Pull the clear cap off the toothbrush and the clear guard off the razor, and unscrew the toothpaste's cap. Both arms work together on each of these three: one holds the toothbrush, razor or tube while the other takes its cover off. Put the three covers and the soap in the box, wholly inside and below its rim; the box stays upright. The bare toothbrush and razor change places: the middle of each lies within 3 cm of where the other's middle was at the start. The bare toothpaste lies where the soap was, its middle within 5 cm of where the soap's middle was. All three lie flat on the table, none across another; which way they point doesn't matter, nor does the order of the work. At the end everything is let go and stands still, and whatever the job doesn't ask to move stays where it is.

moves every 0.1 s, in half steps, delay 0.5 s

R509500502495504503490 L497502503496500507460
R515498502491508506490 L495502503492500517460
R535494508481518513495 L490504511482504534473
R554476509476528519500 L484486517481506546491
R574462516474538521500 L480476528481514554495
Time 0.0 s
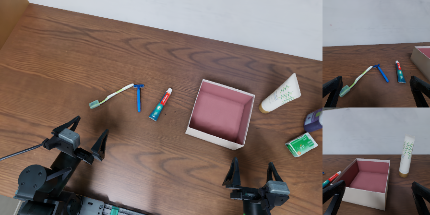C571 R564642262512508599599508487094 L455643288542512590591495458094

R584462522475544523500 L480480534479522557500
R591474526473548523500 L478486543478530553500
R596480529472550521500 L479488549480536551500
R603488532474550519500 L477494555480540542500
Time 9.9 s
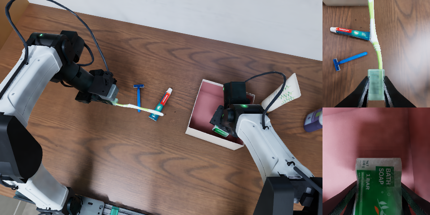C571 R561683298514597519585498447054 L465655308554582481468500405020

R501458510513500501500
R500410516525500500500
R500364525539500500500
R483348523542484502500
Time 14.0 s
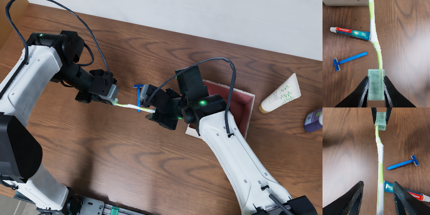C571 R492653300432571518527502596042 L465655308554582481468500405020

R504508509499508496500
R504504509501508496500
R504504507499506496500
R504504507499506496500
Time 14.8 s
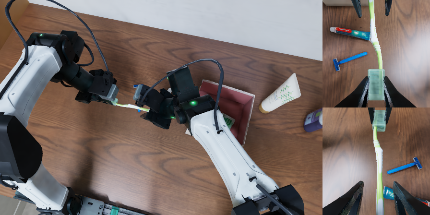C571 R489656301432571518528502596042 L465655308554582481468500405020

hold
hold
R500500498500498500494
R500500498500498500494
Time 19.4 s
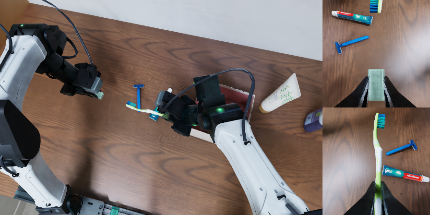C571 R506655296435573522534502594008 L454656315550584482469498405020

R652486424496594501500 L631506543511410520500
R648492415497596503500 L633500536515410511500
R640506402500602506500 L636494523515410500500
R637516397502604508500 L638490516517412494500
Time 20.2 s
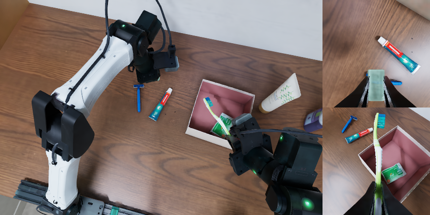C571 R552640275475572565591495541008 L501660333525596511522505403020

R543522466502544510500 L628472467508426459500
R527514485500526508500 L623472463507428455500
R517508496497516505500 L595498468503438462500
R514506498497512503500 L568522474499448471500
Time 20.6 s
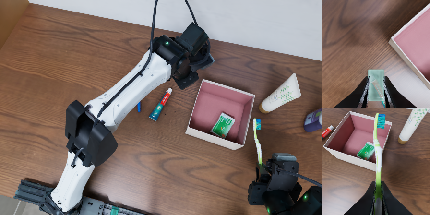C571 R570643257510566574599496490008 L528658331527592529554511416020

R512506499497510503500 L529562493495462489500
R510506499497508503500 L502590510494472501500
R506506500497506503500 L485610514492480510500
R504504501 L477626506490486517500
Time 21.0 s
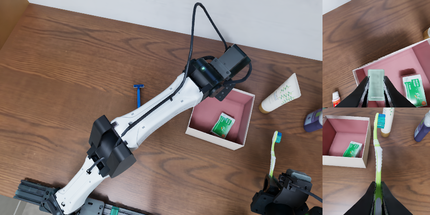C571 R575645251523564573596499471008 L553654323535583543576501436020

L471632501488488519500
L468628498490490519500
L469600500494490516500
L471576499495492514500
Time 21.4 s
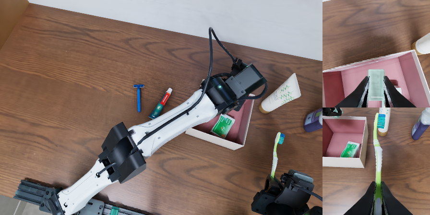C571 R576645251525565572595500468008 L562661319536581546584493447020

R500496502 L478546503498492509500
L481530505500492506500
R500496502 L481524505501492506500
R499496502 L483524506501492506500
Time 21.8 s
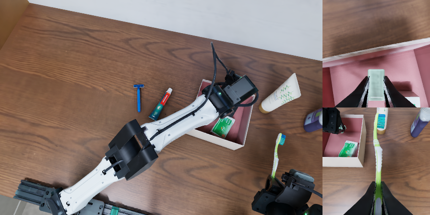C571 R577646251526566570594500466008 L560679318528586542586497449020

R499496502 L481524505500492506500
R500496502 L481520505500492506500
R500496502 L483520504500494506500
R500496500 L486516503
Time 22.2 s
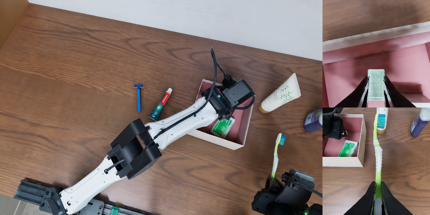C571 R577646251525567570594500466008 L559684318526587541586498449020

L490510502
L495504503
L497500503
hold
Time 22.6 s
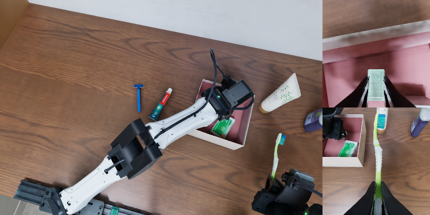C571 R577646251526566570594500466008 L558685318525587542587499451020

hold
hold
hold
L502498500500500498516
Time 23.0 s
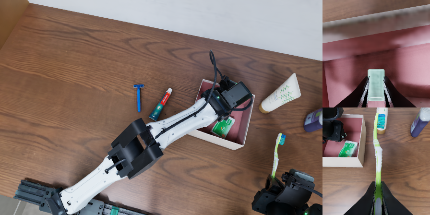C571 R577646251526566570594500466008 L557687318522588542588501452020

L502496500500500498516
L504476501503500495511
L509456504504500493500
L515404509509500485500
L522350513513500478500
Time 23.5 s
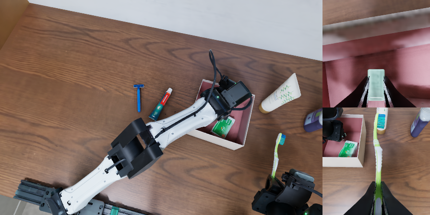C571 R577646251526566570594500466008 L557687319522588542588501452023

L523298517517500471500
L528250522524500463500
R493496512502496500500 L498266532520494464500
R487498522500490500500 L464308538515488471500
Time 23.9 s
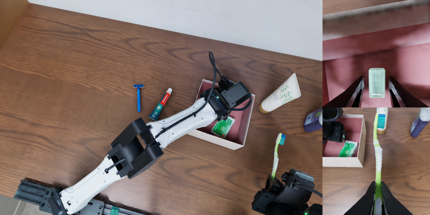C571 R577646251526566570594500466008 L556688318521588542588501452036

R469500547499480502500 L411392547502478485500
R457504565497474503500 L372460549493472498500
R440510573495470503500 L353504539486468503500
R433514571495472503500 L353510531484468502500
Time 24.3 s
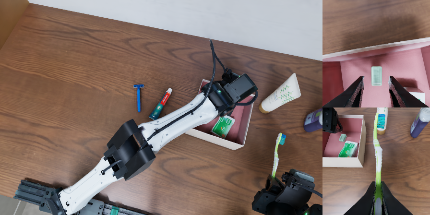C571 R577646251526566571594500466008 L557671319526585545588498452036

R426516566495476503500 L357500514487470499500
R423516561495478503500 L361488505491470496500
R419516554497478503500 L361488490490470494500
R418516550497480503500 L362494484490468494500
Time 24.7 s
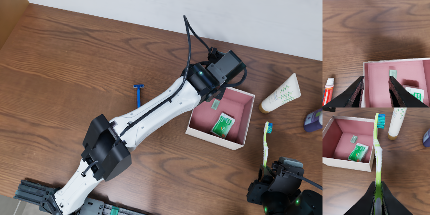C571 R571645259515566574598499481008 L541659328522585548593496464036

R416520542497482503500 L369502471488470495500
R416518536497482503500 L376504466491470496500
R436516525499488502500 L412496469494478493500
R455514518499494502500 L442486476498484492500
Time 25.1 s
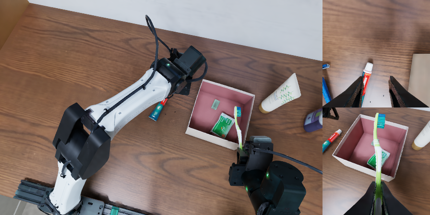C571 R557647271500567574600499501008 L513669330506591541599501483036

R480508509 L479476491504492491500
R491506506 L500472498506496490500
R499502504 L511468503508500490500
R499502504 L511468503508500490500
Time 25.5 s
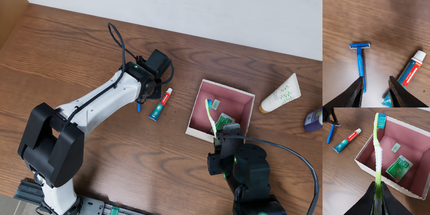C571 R542650277488569572599499517008 L488675325495595532600505501036

R499504504 L511466503508500490500
R499504504 L511466503508500490500
R499504502 L510470506506500492500
L507484502503500495500
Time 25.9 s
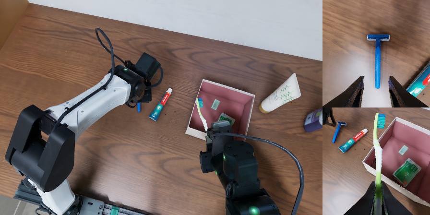C571 R538651279486569571598499520008 L481677323493595529600506507036

L504496501
hold
hold
hold
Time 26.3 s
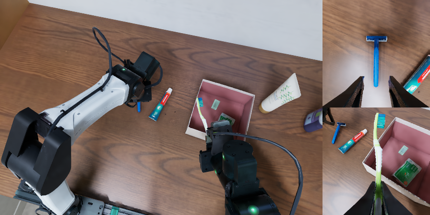C571 R538652279486569571598500519008 L482674323496595531600502507036

L500510508496502501500
L500520516492502500500
L498544532482504501500
L496570540473506501500
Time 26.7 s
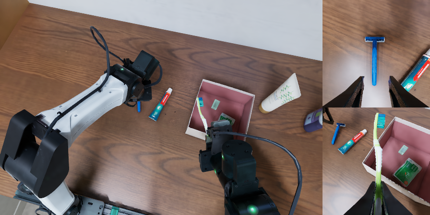C571 R538652279487569571598500518008 L483673323497595532600501507036

L494588533471508501500
L496584524475508500500
L501560510484508500500
L503542505490508501500
L504526501494508500500
L502522501494506501500
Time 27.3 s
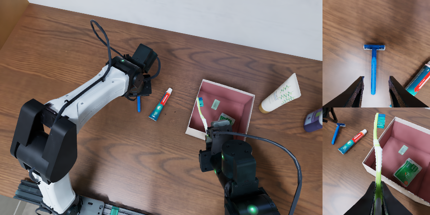C571 R537652279487569571598500518008 L482678329498597525600500509036

L500520502494504501500
L501520504497504503500
L499520504497504503500
L499520504497504503500
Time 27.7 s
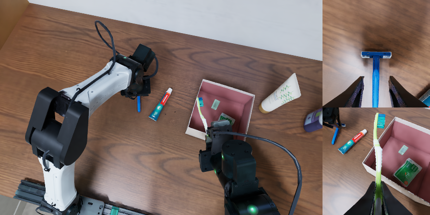C571 R537652279487569571598500518008 L482685330499598518600500507036

L499516502
L499508502
hold
hold
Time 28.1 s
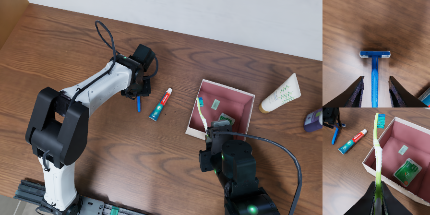C571 R537652279487569571598500518008 L482686330499599517600499507036

hold
hold
hold
L500504498
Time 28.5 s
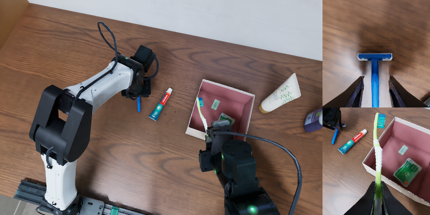C571 R537652279487569571598500518008 L482688330499599516600501505036

L500506498
L497508497
L497510497
L497510495498500500494
L496510493496500501494
L496510493498500500488
L496508493498500500488
L498506492498500500488
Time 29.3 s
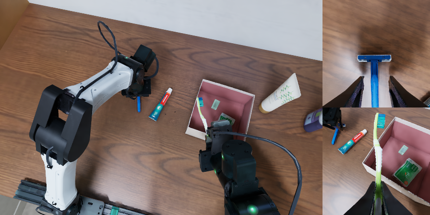C571 R537652279487569571598500518008 L482688330499599516600500505036

L496506491498500500488
L496506493498500500490
L498506492498500500493
L498504492498500500494
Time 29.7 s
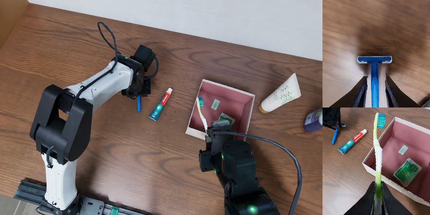C571 R537652279487569571598500518008 L482688331499599516600500505024

L498504492498500500495
L498504492498500500495
L499492496500500500504
L502476500503500497500
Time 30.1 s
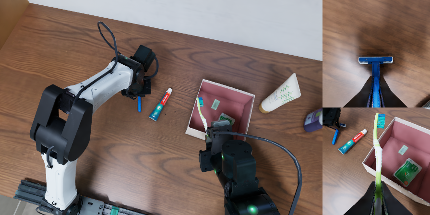C571 R537652279487569571598500518008 L482688331499599516600500505009

R490496517 L506442507513500493500
R479492532498504500500 L510408516520500489500
R454484570499508502500 L501374527528498480500
R434466604505514505500 L490354534534496473500
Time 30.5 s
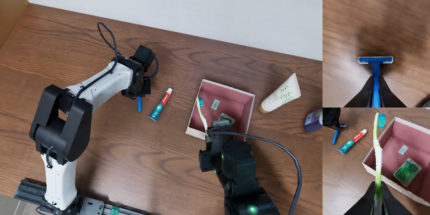C571 R537652279487569571598500518008 L482688331499599517600500505009

R411472622508520506500 L452362529533492461500
R403486620506522509500 L422380520531490453500
R394504612506526509500 L399396499530492449500
R391516606509526510500 L398400487532496446500
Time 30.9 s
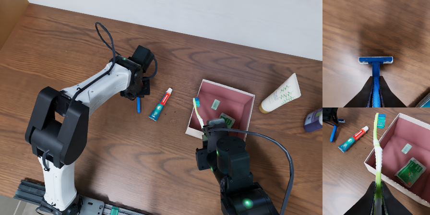C571 R535654281486571569598500520008 L481685330501598518600498505009

R385528591509526510500 L407400466540502446500
R383538582509526510500 L415398458547506449500
R387552566509526510500 L427404440553512456500
R390562555508524508500 L438406433557514463500
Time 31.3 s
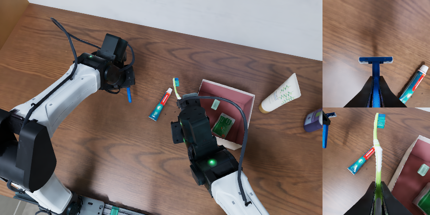C571 R517654299487571570598501517008 L470668334517592536597478511009

R426584535502522501500 L464424439547516474500
R454600522497520497500 L485436450539518482500
R490594511494516493500 L506452476526516489500
R508580506494514493500 L512462489519514493500
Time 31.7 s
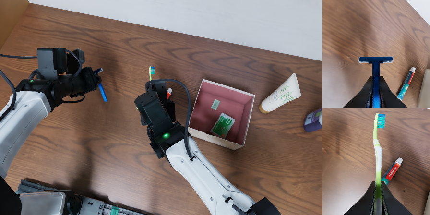C571 R495663313490569572599503511008 L449656329535576555587452512009

R510544508497510495500 L513466501514510497500
R507522511500510498500 L507470502512506499500
R503504512502508500500 L505468505510506499500
R504504509502508500500 L503470503511504501500
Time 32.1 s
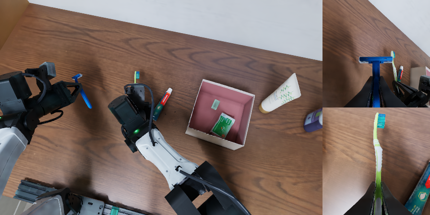C571 R481680316495571570600501506008 L439649319544557569580439499009

R504504509502506500500 L503472503509504502500
R504504509502506500500 L501476506506502500500
R504504509502506500500 L500484506
R504504509502506500500 L498486507
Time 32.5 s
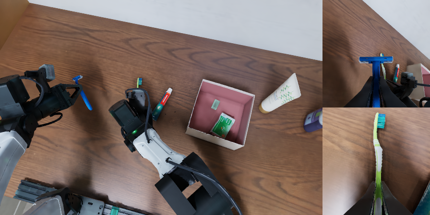C571 R482689316499573568600498504008 L440648318548554569578437495009

R504504507 L498488507
R505504503 L497492505
R504504501
R504504501
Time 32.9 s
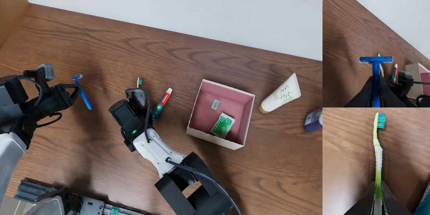C571 R482689316499573568600499503008 L441646318549552570578438492009

R504504499
hold
R502504500
hold
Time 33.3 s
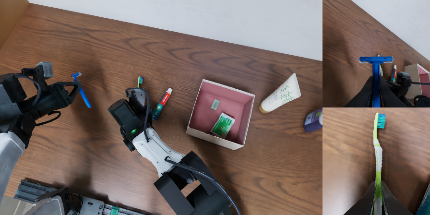C571 R482689317500572569600499501008 L441644319549551571578438490009

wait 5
R500502498498500500516
R500500498498500500515
R496480501501498504510
R491462504504498507500
R488418511512498515500
R484374517519498524500
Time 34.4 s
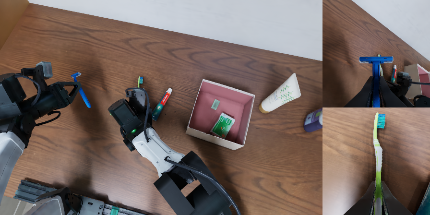C571 R482689317501572569600498501011 L441644319549551571578438491009

R496350526519502549500
R511340534519506574500
R543368530509506599500 L514500505501500496500
R562406517498502612500 L529500509501502489500
R571422488487490619540 L561502511499504473500
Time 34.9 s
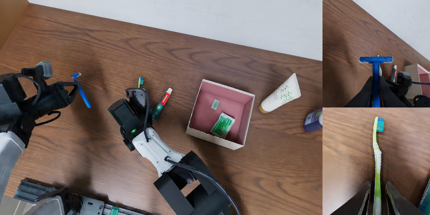C571 R482688317501572570600499500023 L441644319549551570578438491009

R564416467486480623540 L591510508496506460500
R559394433487468621531 L615524489484510446500
R557380409489458618513 L623534473473514441500
R555382375487448604506 L622532459468516438500
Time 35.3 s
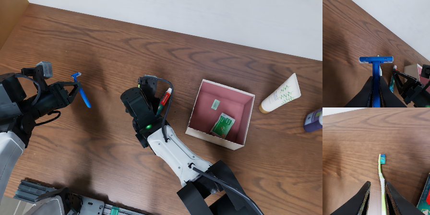C571 R487669325481559578594534496023 L441644320549550571578438490009

R553390352486442592500 L619526449464518439500
R539408335485436572500 L614526436458522441500
R529422330484434558500 L609524427457524443500
R499440360488442540500 L601522417453528446500
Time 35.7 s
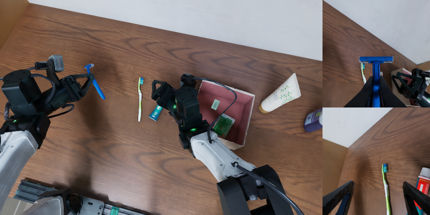C571 R504660325452540578558581495072 L454640324561535571566428479009

R479454392488450528500 L594522408450530451500
R451468438492464517500 L581520403447532456500
R439474472498478509500 L572518401448532459500
R433476494501486504500 L551520417453526471500
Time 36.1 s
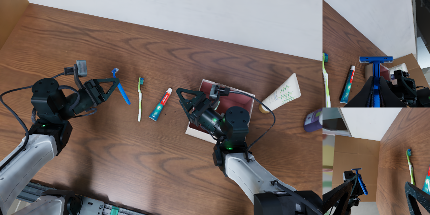C571 R518647308426513567516599499075 L474638318577519560540412476009

R431478511504492501500 L537524433458520480500
R449476519506498500500 L516522457468510489500
R465476515508502500500 L507520471478506493500
R482478509508502500500 L501520479485502498500
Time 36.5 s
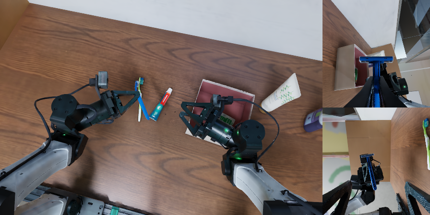C571 R516642297414504551501600495075 L490636306590505543513402483009

R491476504506502500500 L501520481489502499500
R495476503506500500500 L501522481490502501500
R494476501508498500500 L501522481490502501500
R494474500509498502500 L501516487492502500500
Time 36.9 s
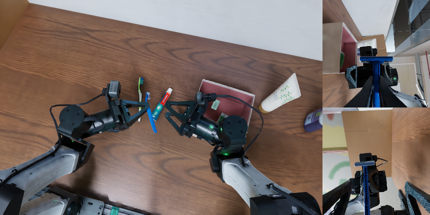C571 R505642298411504546501600493075 L496636298594500534502400496009

R495476497508498500500 L500508494
R495478497506498500500 L499502496
R497478497506498500500
R497480497506498500500
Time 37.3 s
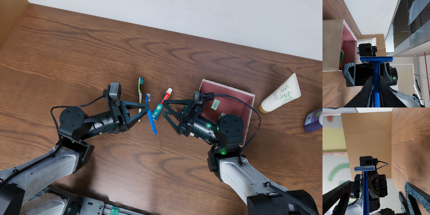C571 R504643299412505547501600493075 L496637297594501533501400500009

R499484496
R499486496
R499490496
R500494498
